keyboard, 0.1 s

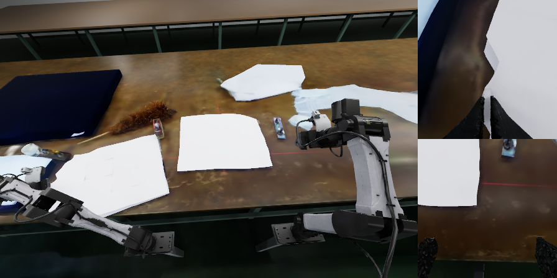R 392 541 401, -5 88 47, 100 2 7, 94. L -841 760 321, -28 82 49, 94 14 30, 8. Camera 857, -2 78 62, 100 3 0

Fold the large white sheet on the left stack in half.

L> d5 r10 w3 j1 x8
